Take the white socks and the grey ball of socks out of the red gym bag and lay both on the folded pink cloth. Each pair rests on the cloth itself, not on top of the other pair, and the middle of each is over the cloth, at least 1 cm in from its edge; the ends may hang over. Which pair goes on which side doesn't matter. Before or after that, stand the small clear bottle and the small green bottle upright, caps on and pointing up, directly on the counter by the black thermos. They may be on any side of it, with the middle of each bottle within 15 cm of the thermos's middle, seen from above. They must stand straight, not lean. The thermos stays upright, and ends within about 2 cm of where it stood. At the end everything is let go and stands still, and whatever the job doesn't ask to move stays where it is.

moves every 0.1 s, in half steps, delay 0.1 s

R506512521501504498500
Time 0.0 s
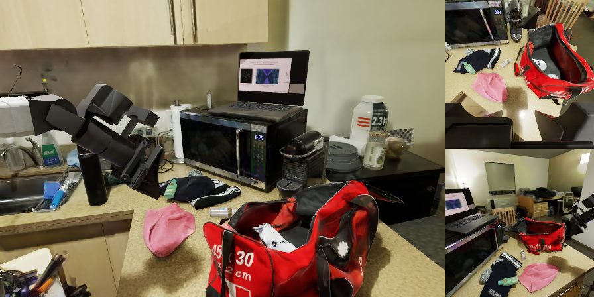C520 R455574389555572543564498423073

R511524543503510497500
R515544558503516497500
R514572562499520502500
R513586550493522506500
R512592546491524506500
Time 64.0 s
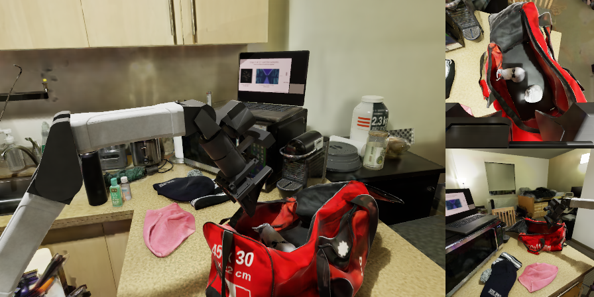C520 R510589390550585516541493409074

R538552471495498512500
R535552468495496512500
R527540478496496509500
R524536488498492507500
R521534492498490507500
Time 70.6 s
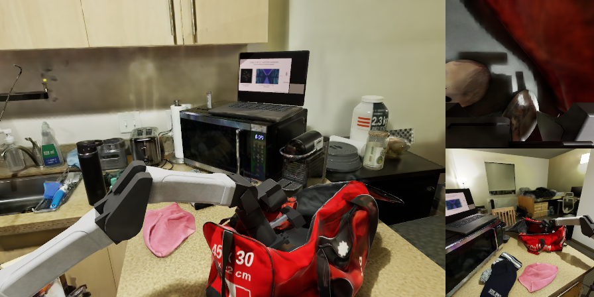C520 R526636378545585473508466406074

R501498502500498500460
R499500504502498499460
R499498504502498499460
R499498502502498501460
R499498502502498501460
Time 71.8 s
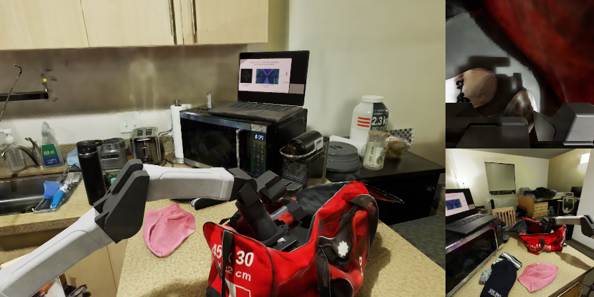C520 R528631384549585481507474404056

R527350526511490470460
R520326520508480469490
R519348516505482472490
R510328516504474468490
R512350513503478470490
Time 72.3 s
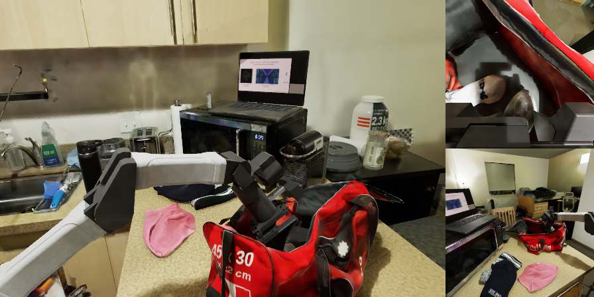C520 R529619386556582488512478403056

R493340527503472472490
R478328543505466472490
R481350538506472474490
R468346558509472473490
R450350569512470474490
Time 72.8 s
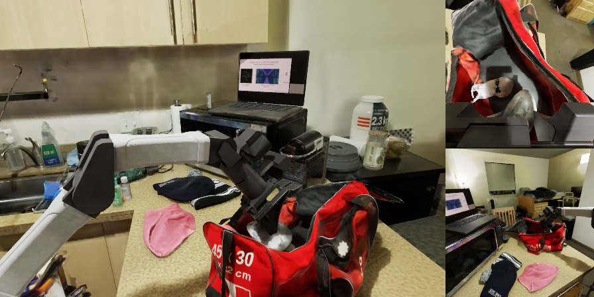C520 R525604392561579499525480405056

R460374554508476477490
R459384556508480477490
R458398552508484477490
R453406548507486480490
R446410554507486480490
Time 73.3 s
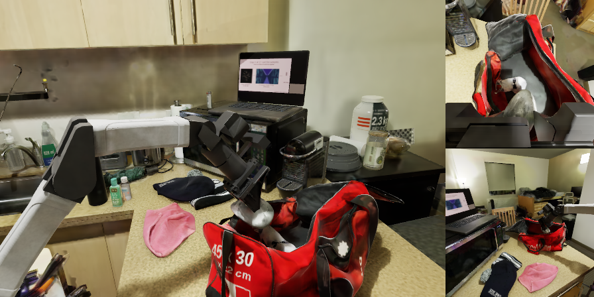C520 R513597404562577511538482409056

R444410556507488480490
R448418547508490481490
R447430549506492482490
R444438546506494482490
R438446549506494484490
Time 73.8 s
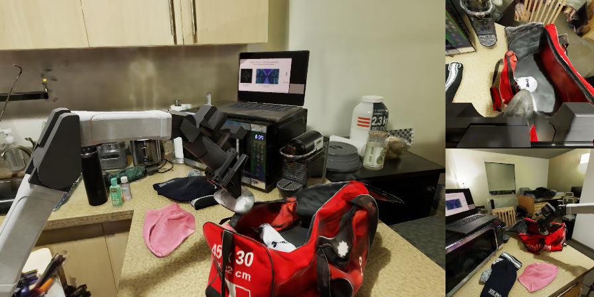C520 R502593415565574516545480413056

R432452555505494486490
R432458557505494488490
R439454551507498486490
R463442532508502483490
R467438531509502481490
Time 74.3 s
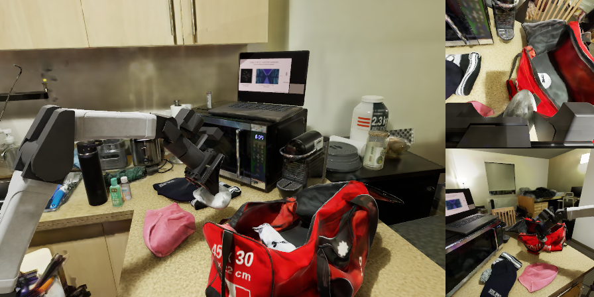C520 R486599427561577520553480417056

R465438538509502479490
R452442546507500480490
R461436539509500481490
R463442541509500481490
R463450539508502481490
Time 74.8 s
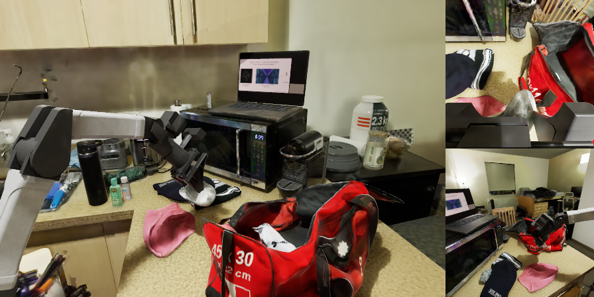C520 R475601436561576522556478420056

R460456544508502481490
R466458538506502484490
R463470541507502486490
R464480545505502486490
R457488550503500487490
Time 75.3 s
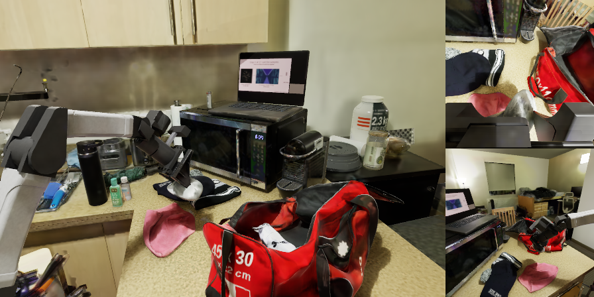C520 R465601443563574524557477421056

R469482545503500487490
R470474549507500486490
R471468553509502485490
R464472561509502485490
R472470551509502487490
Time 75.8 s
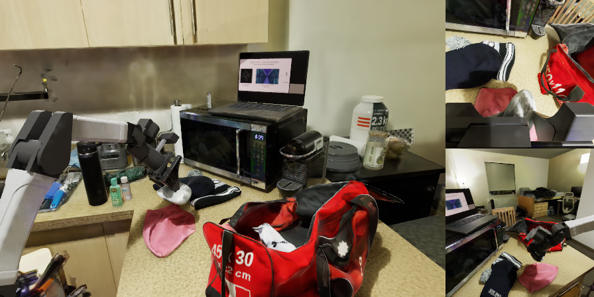C520 R454609450562575523560474425056

R471480549508502490490
R472486551506502490490
R470492560508502490490
R474486550508502490490
R480490542508502490490
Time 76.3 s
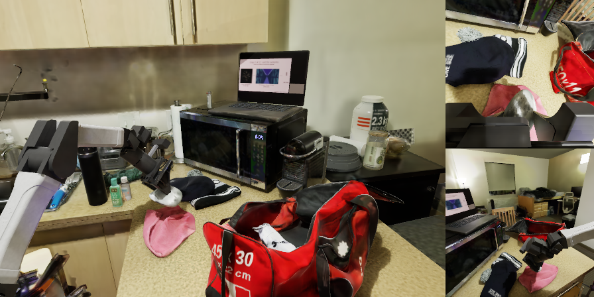C520 R443618459560577522563471428056

R492490539508504492490
R498490538508504492490
R498490533508504492490
R499478529510502491490
R503472528510502491490
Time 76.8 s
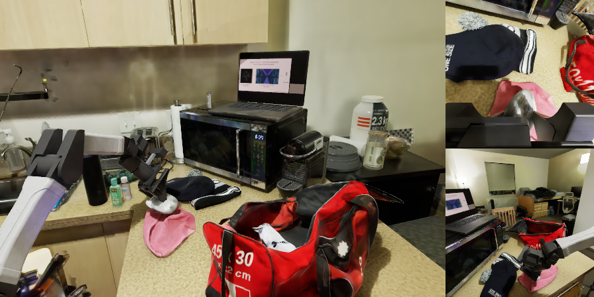C520 R440627462559578520563471428055

R507468527510504491490
R509470527510504491490
R509472525508502492490
R508472523508502492490
R509470525510502491490
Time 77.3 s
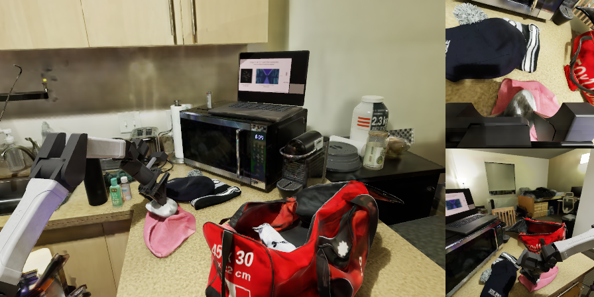C520 R440630462559579518562471427055

R509470525510502491490
R509466525510502491490
R509462525510500491490
R509460525510500491490
R509460525510500491490
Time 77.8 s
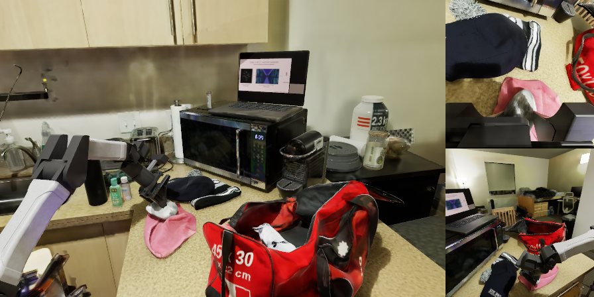C520 R440632463559579518562470427055

R509460525510500491490
R508460523510500491490
R507462519508500492490
R505470513506500492490
R504476509505500495490
R503484503
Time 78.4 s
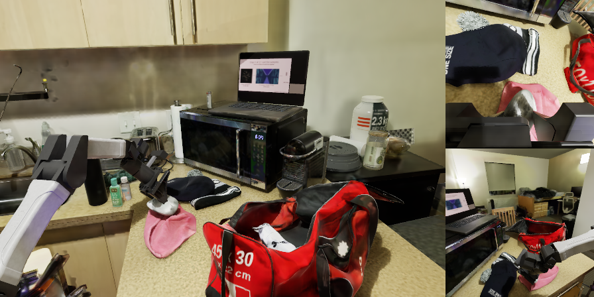C520 R440629465561577520561471426055

R503486503
R503488503
R501488504
R501488502
R502490501
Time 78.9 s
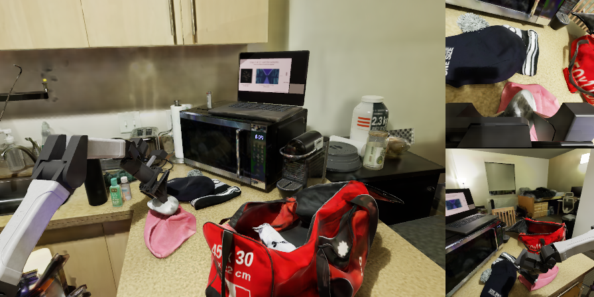C520 R441628465562576520560471426055

R502490501
R501490502
R500490500
R501490502
R500490500
R501492502
R500492500
R500492500
R500494500
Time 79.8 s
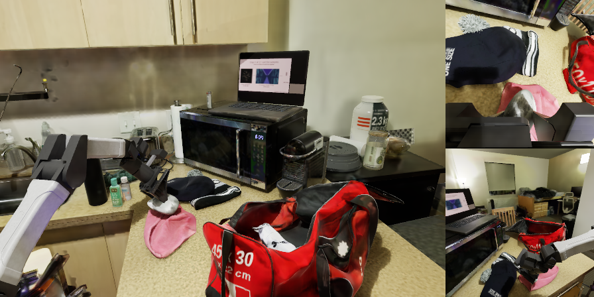C520 R441627465562576521561471426055

hold
R499504498
R499506498
R499506498
R499512498
R499518498
R499524498
R498530494
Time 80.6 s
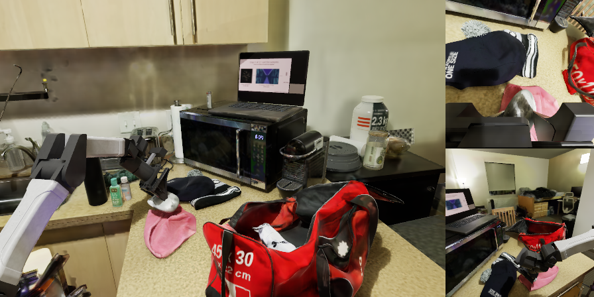C520 R441626467562575522561472425055

R499538490
R498544486492500502490
R498540486492500502490
R496538486492500502490
R496534486492500502490
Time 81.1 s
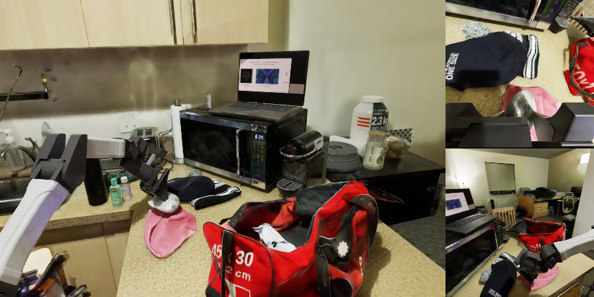C520 R441627467562575523560473425055

R498534486492500502490
R498532486492500502490
R496532486492500502490
R497528488492500502490
R498522492
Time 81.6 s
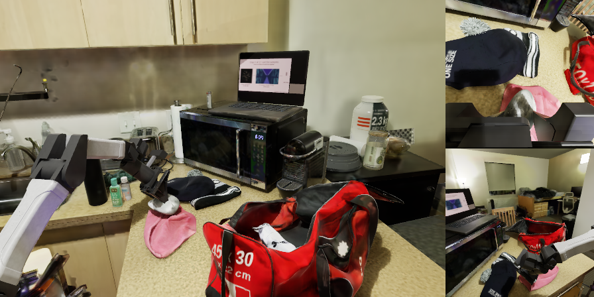C520 R441629466562575523561472425055

R498520494
R498520494
R498520494
R498518494
R498518494
R499514496
R499506498
hold
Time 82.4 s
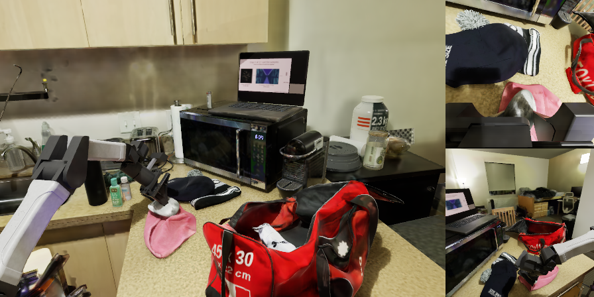C520 R441631466562576521561471426055

hold
hold
R500498500502500499520
R501498502502500499520
R500498500500500500519
R501496502
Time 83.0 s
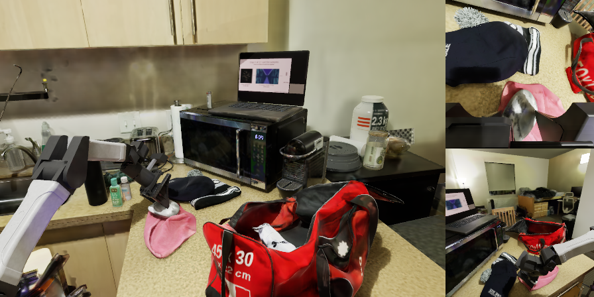C520 R441632465562576520561471426074

R501496504
R501496504
R501496502
R494472500
R487446497
R491408488506504500500
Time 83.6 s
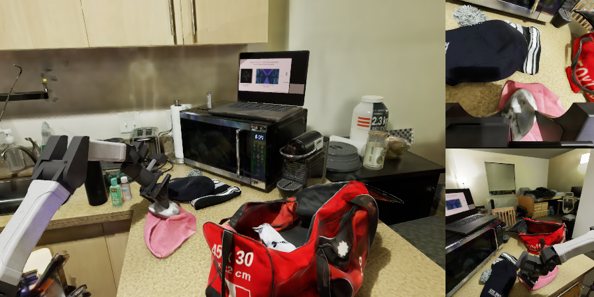C520 R440632464561577518561469427075

R496370493519508501500
R520358489530516503500
R542362481536522503500
R559390464535526505500
R553434465524522506500
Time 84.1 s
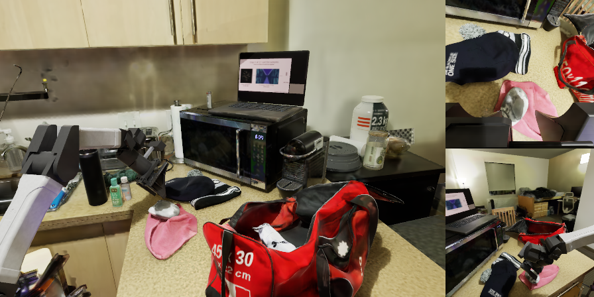C520 R443614459561577520556476421075

R554452461521522509500
R550450462523522510500
R552436462528524511500
R545430474528520505500
R549426473530522505500
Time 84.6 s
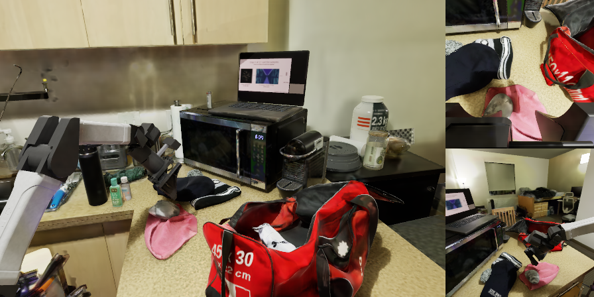C520 R454612451559579517547484413075

R549432466529522507500
R555436459529524509500
R547442467524520506500
R549440466526520506500
R549438465529522507500
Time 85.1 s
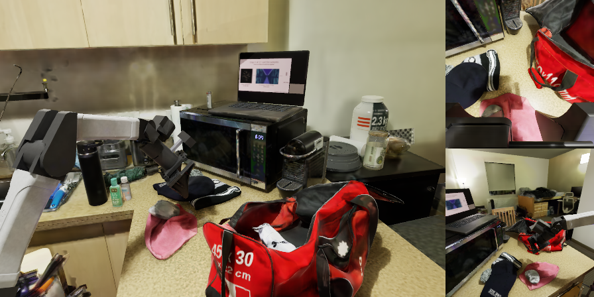C520 R466605443558579517534496406075

R553434459531524508500
R545440467526520504500
R547440465526520504500
R549442465526520506500
R554440461529524507500
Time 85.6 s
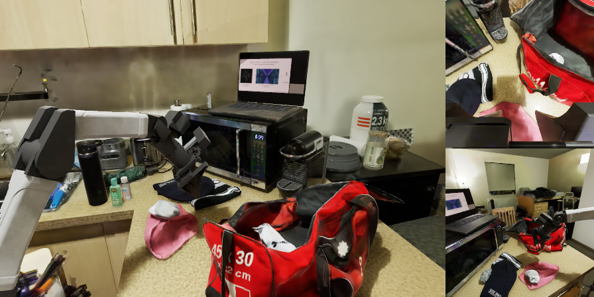C520 R477600436557580518521507403075

R543440468526520504500
R547434467528520503500
R552426468530520503500
R559420464532524504500
R549422473529520499500
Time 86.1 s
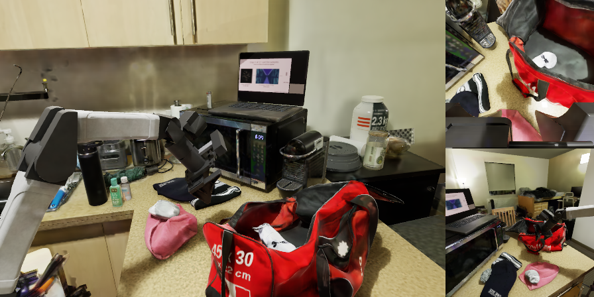C520 R489598427554582519506518402075

R553428472529520499500
R554436469529522501500
R564432467532524502500
R551442472525520502500
R554458471523520502500
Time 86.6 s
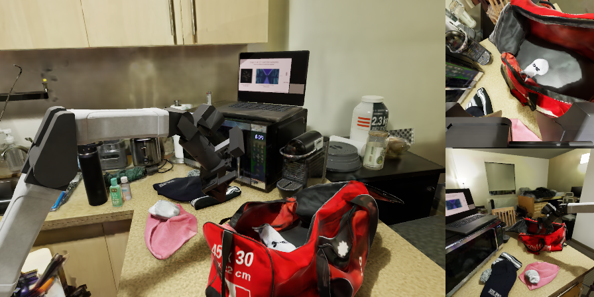C520 R500591419555581521493530405075

R556476469524520506500
R566484466527522509500
R550492470521518509500
R554502469519520509500
R556506471521520509500
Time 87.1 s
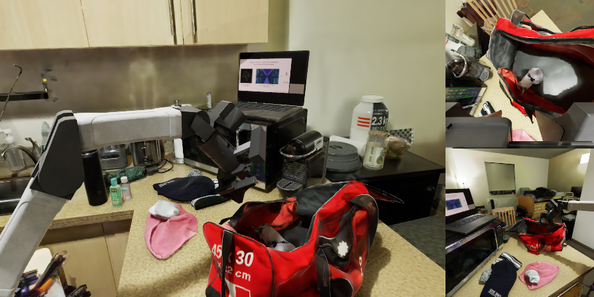C520 R512587411556580523479540411075

R567508470525522508500
R553504472520518507500
R557512473522520507500
R561516480525522508500
R561520482527524507500
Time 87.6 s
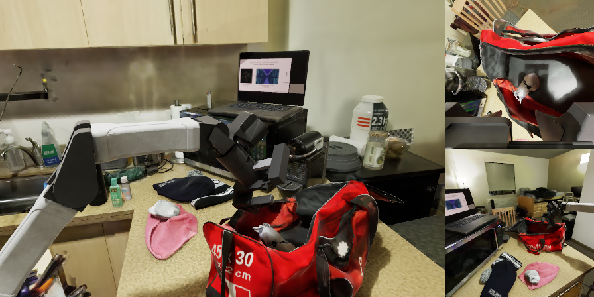C520 R524592404554580525466548420075

R559540489528530511500
R553554498529534515500
R539542508524528512500
R522540521522526513500
R517530526519524509500
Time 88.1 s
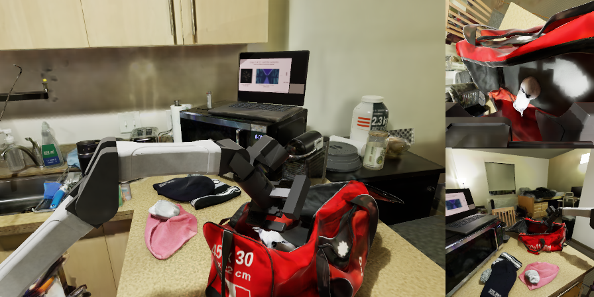C520 R532603401550583525449552431075

R514526529517524508500
R511530526514522507500
R509520525511516503500
R504516524507512504500
R499524519506512507500
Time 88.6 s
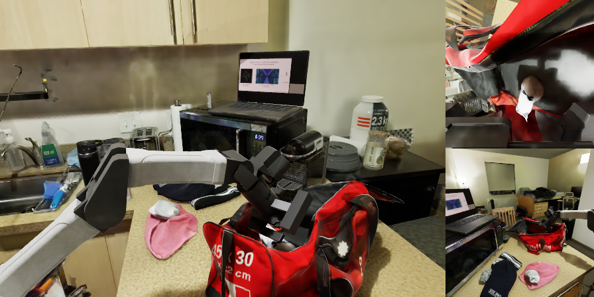C520 R534608405550582527440555443075

R500528516504510507500
R500524516503510505500
R500518516505510503500
R503514518505510503500
R502518516503510503500
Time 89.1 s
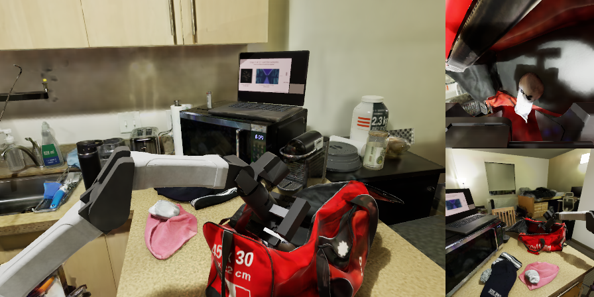C520 R534612407548583527436555446075

R501520510501508504500
R502514508501508502500
R503504505500506500500
R503500505
R503500505
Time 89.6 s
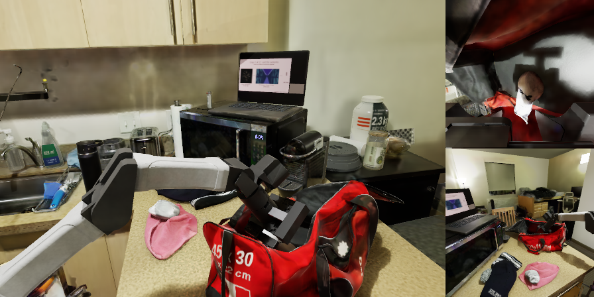C520 R534615407547584527434553448075

R503500505
R502500506
R503498503
R502498501
R504496501
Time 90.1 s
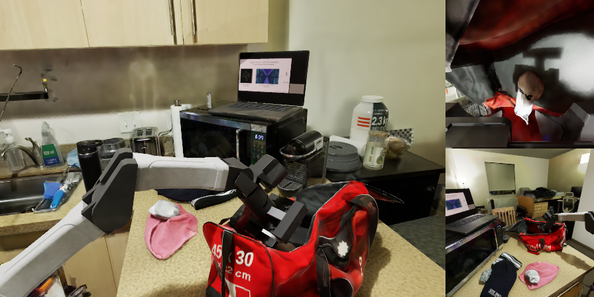C520 R534615408547584526433553449074

hold
hold
hold
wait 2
R495518505504510507500
R493534512506520515500
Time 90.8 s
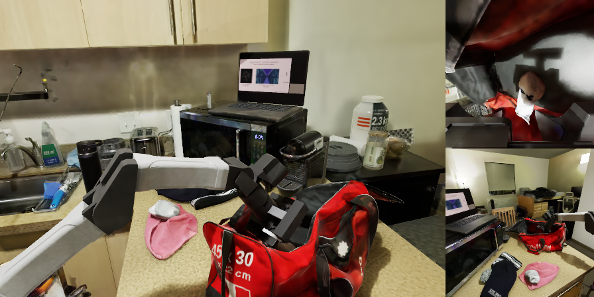C520 R535615408548584526432554450074

R494556518508528521500
R495566522509530520500
R498550517508524514500
R504536509506516509500
R514524505504510501500
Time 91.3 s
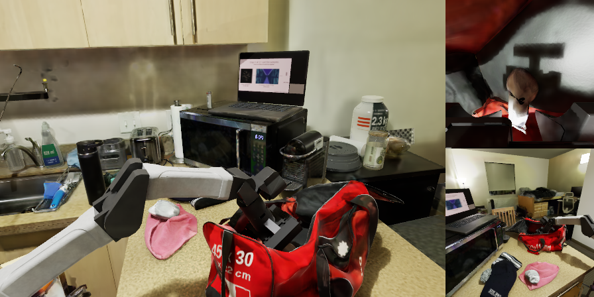C520 R533627411540589522420546462074

R516520504504506499500
R513522503
R511516503
R511512501
R513508503
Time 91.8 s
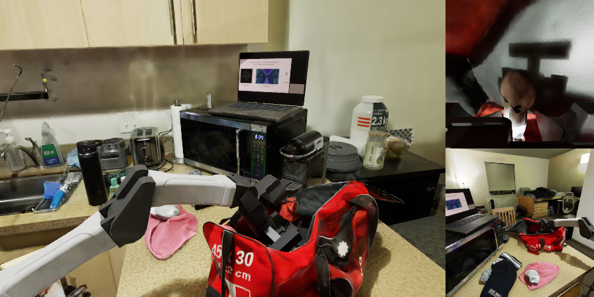C520 R534632411540589521418545464074

R513508503
R513512503
R511514501
R509512502
R506512498
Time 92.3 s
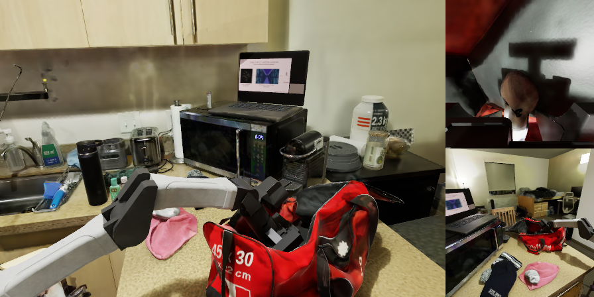C520 R535633412541589522419546465074

R504512499
R504512499
R504512499
R503512497
R501512498
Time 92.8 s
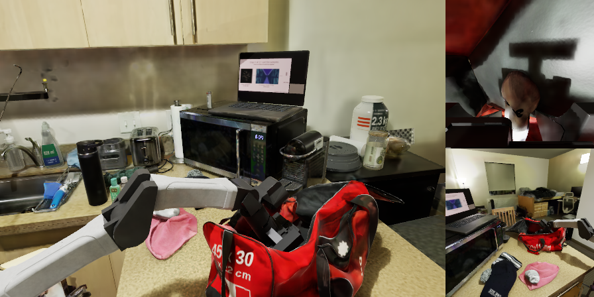C520 R536633412542588522419547465074

R499512496
R499512496
R499512496
R497512497
R497512497
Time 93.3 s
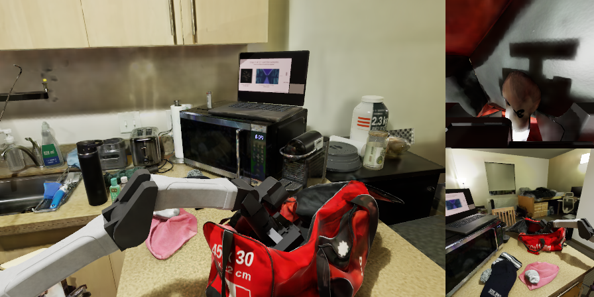C520 R536633413542588523419548465074

R497512497
R497512497
R495512497499500502495
R495512497499500502495
R495510497499500502491
R495508497499500502491
R495508497499500502495
R495502497499500502491
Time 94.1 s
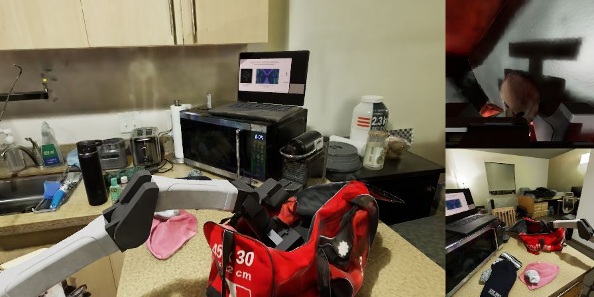C520 R536634413542588523419548465057

R497502497499500502491
R495502497499500502491
R497500497498500501491
R498498499498500501495
R497498497498500501491
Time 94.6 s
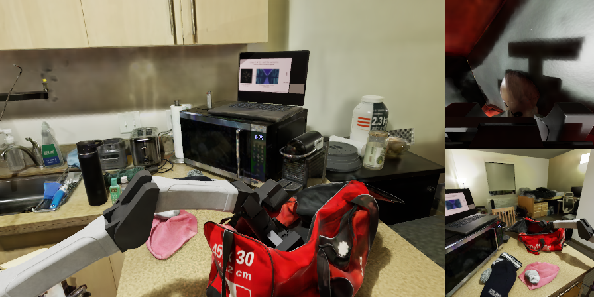C520 R536634413542588522419547466046

R497498497498500501495
R497498497498500501495
R502474493497506495495
R509450487496512491506
R515420479494518485500
